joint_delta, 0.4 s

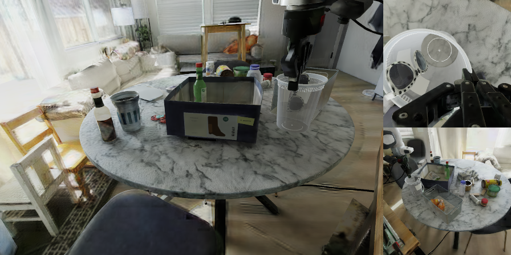R joints 9 -20 2 -155 -7 134 17, 372 59 179, -3 -11 -99, 2 99 -11, 3. Camera 245 569 339, 59 -64 -49, -76 -65 -6

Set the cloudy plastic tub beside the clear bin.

R484544509472468581533497
